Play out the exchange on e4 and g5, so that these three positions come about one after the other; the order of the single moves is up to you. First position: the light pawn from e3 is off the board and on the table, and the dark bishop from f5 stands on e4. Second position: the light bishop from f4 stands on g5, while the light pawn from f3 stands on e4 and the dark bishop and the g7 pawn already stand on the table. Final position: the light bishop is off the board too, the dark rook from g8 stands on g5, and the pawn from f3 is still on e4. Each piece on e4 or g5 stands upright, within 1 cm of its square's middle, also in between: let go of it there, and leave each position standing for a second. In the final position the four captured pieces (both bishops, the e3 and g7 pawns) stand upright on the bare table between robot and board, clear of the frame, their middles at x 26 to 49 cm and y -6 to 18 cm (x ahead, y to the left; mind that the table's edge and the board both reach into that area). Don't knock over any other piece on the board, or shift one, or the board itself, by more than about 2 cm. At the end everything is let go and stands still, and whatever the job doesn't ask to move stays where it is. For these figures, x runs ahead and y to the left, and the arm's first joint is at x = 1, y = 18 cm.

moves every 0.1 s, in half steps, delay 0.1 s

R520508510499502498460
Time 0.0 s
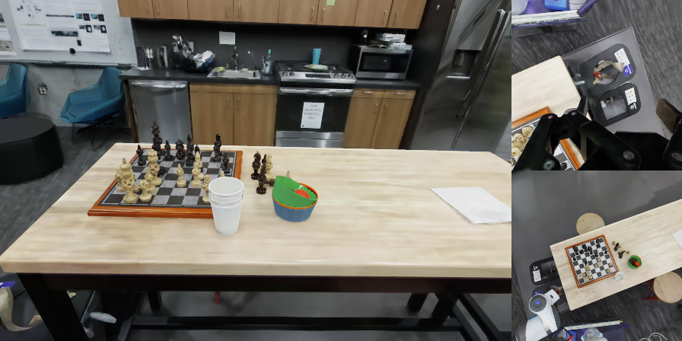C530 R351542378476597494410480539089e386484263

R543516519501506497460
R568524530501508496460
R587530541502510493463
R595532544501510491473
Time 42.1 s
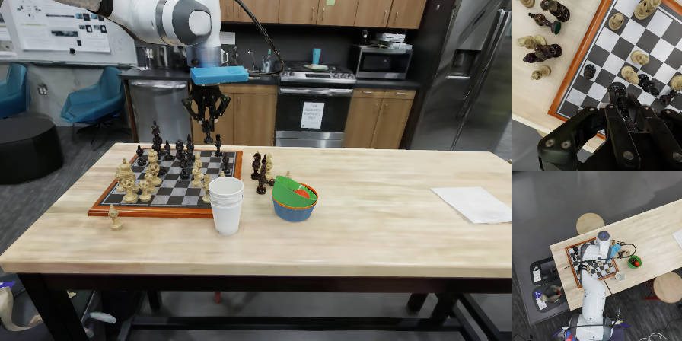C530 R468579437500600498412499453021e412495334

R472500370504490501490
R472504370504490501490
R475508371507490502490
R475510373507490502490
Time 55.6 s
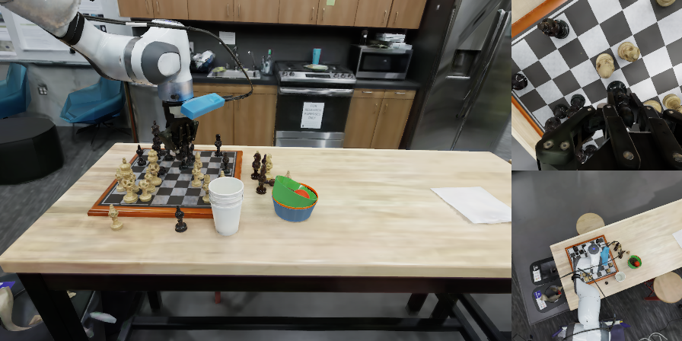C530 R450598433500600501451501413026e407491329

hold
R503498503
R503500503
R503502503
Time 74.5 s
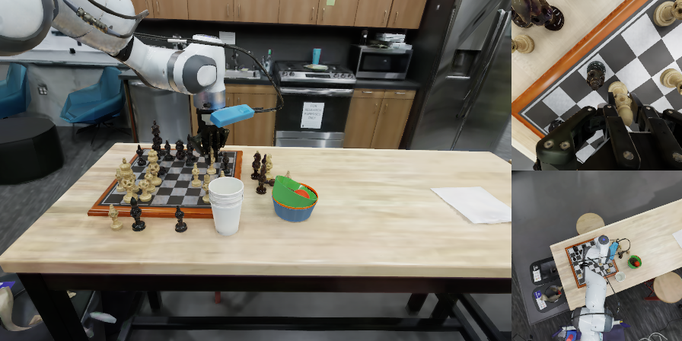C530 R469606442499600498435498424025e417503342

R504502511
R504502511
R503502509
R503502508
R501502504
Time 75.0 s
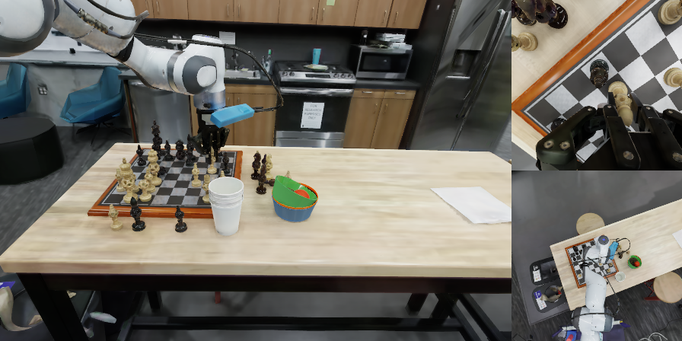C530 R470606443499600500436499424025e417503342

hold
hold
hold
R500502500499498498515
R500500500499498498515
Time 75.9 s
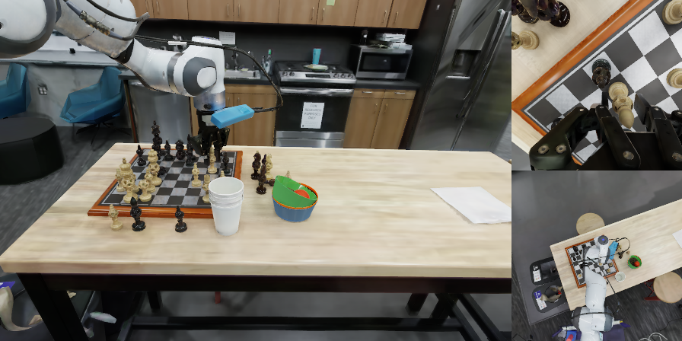C530 R470607443500600500436500423040e417504342

R499450498
R499408498
R496394489
R489392476
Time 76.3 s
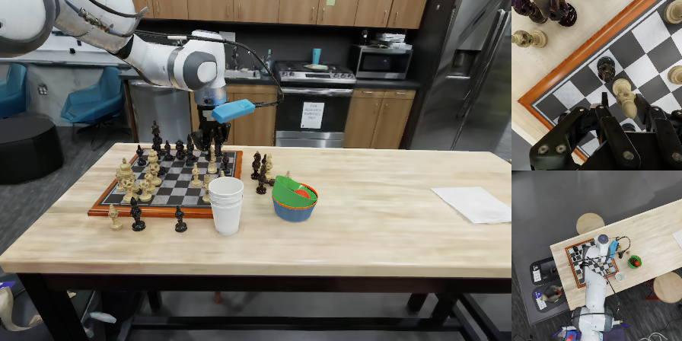C530 R471601445501600501436501423040e417503342

R480414456
R473438442
R463464420
R454482402
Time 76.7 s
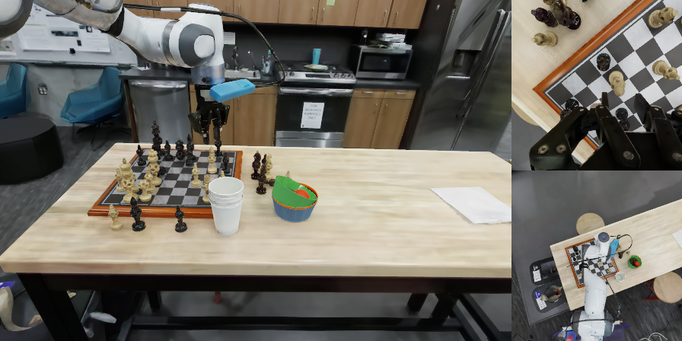C530 R470589444501600502436502423040e415499338

R451492394
R459494411
R463502422
R468510431
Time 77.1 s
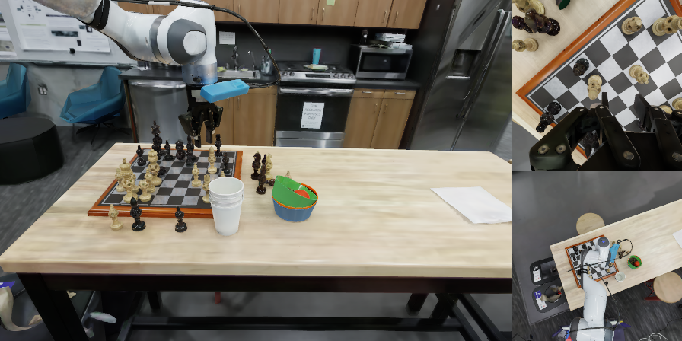C530 R466588434500600500436500423040e412493330

R471514438
R477512449
R481512458
R483512466
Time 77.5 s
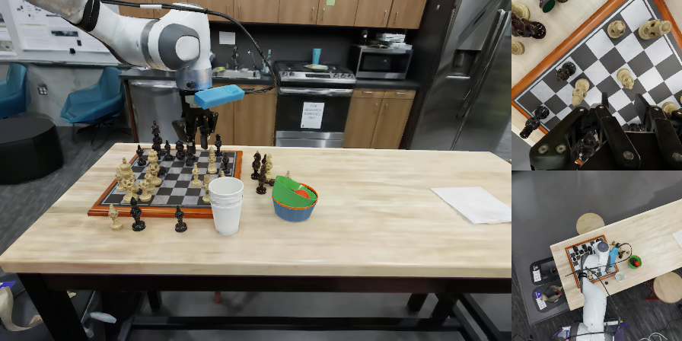C530 R463590428500600500436499423040e410490326

R487514469
R488516472
R488516472
R489514474
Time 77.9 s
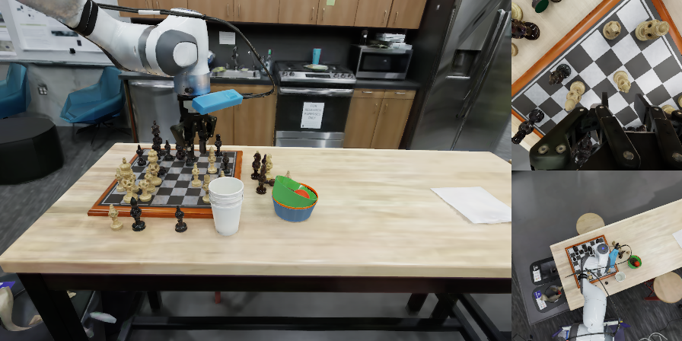C530 R462593426500600500436500423040e409490325

R489508476
R490502478
R491498480
R491496480
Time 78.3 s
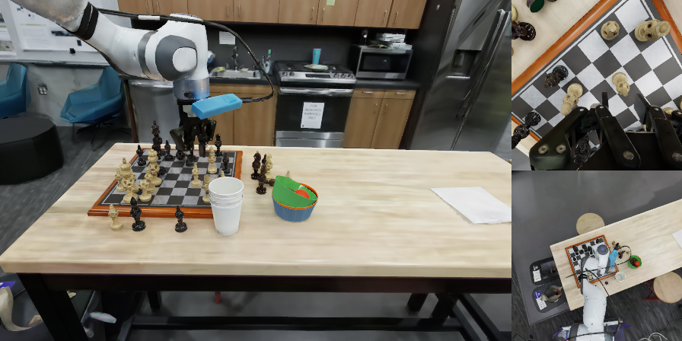C530 R462595426500600500436500423040e409489325

R491494482
R493494488
R497496492
hold
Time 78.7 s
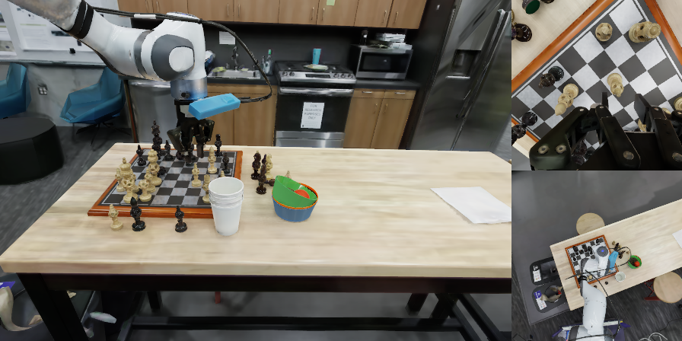C530 R461594423500600500436500423040e408488323

hold
R501504504
R501504504
R501502504
R501502504
R501502504
R501502504
R501502504
R501502504
R502522506
R502536506
R501548504
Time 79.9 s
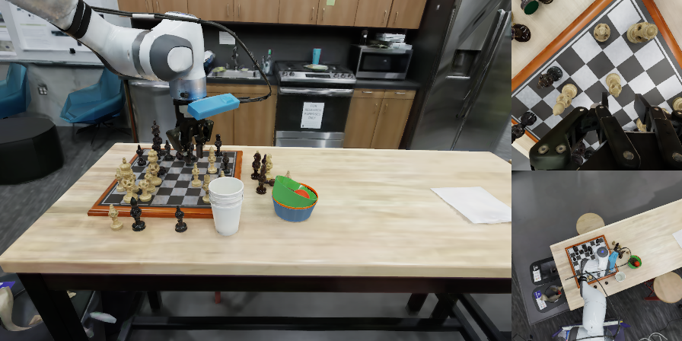C530 R461594423500600500436500423040e408488323

R501540502
R500534500
R498526501
R497522499
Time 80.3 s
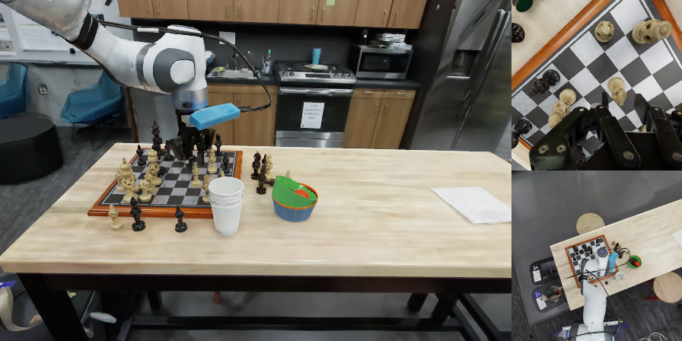C530 R461601423500600500436500423040e409490325

R497522499
R497522499
R497522499
R497522499
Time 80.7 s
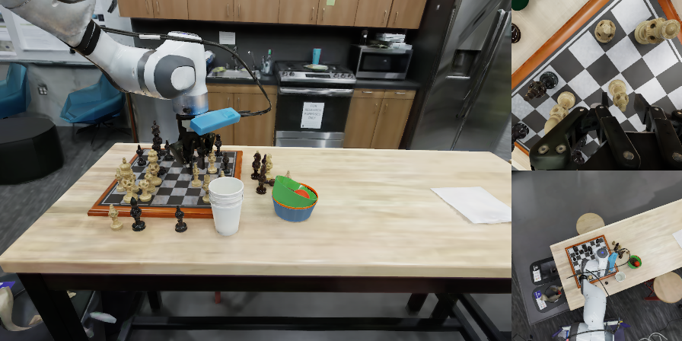C530 R461604423500600500436500423040e410490326

R497516499
R497510499
R497504499
hold
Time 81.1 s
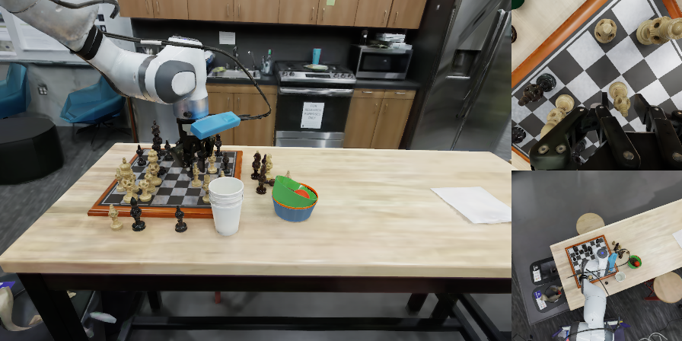C530 R461606423500600500436500423040e410491327

hold
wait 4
R498498501500500500460
R498498501500500500460
R498498501500500500463
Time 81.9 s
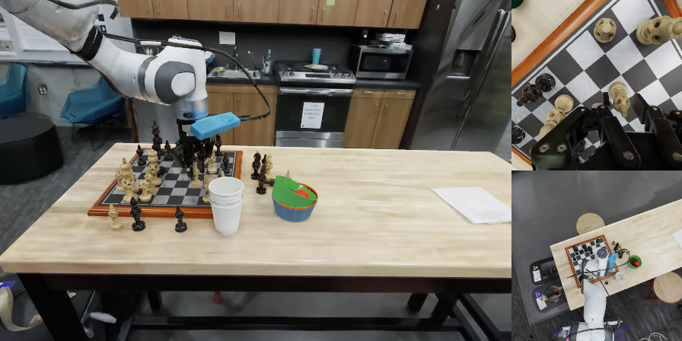C530 R461606423500600500436500423032e410491327

R498498501500500500472
R500498500500500500479
R500496500500500500479
R500470500500500500479
R500444500
R499446498
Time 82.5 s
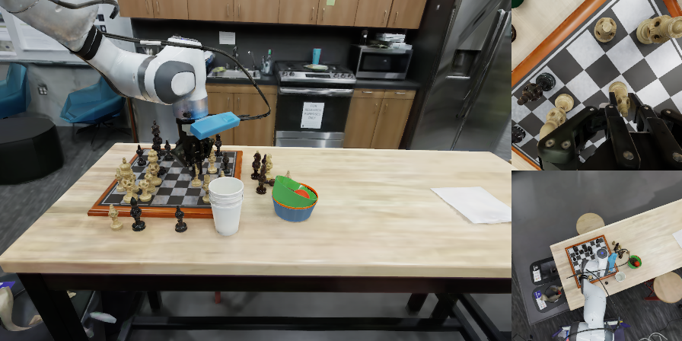C530 R461605424501600500436500423021e410490327

R497456497
R498476494
R498490494
R498496494
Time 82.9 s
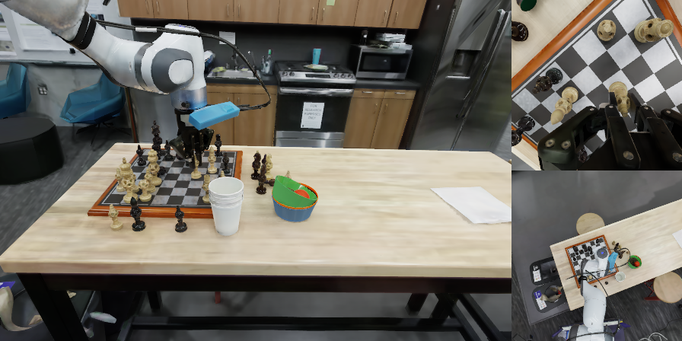C530 R461599424501600502436502423021e409489324

R498498494
R499496498
R500496500
R503496501
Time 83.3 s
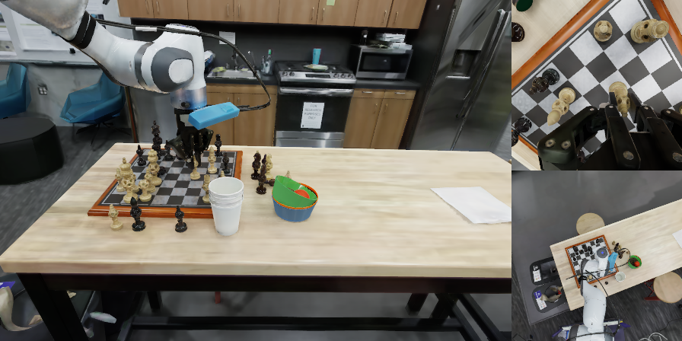C530 R461599423500600500436500423021e409489324

hold
hold
hold
hold
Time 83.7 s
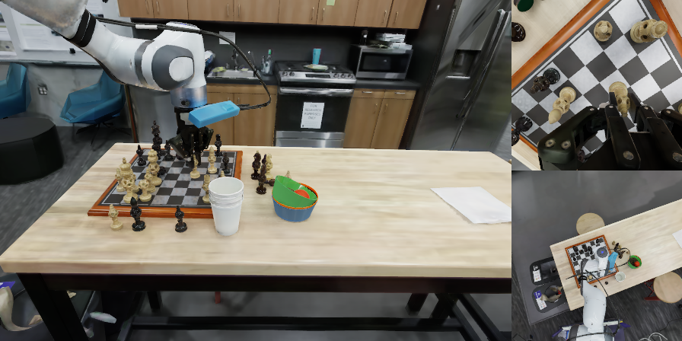C530 R461599423500600500436500423021e409489325

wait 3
R493498509500498500490
R483492519500496500490
R464494536500492500490
R452496549500490500490
R452500549500490500490
R462510541498492501490
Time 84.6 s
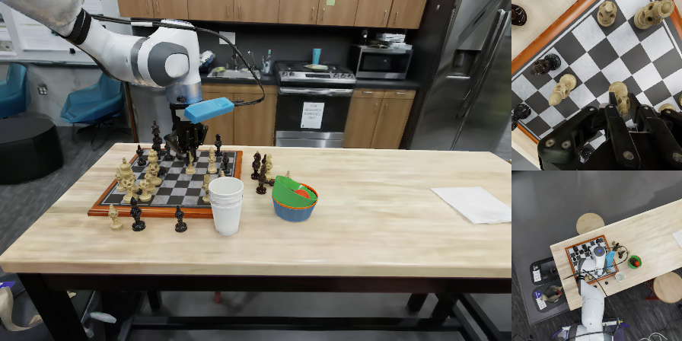C530 R456597428500600500440500420021e408489326

R474518533
R485526523497498499490
R491530516
R494528513499500498490
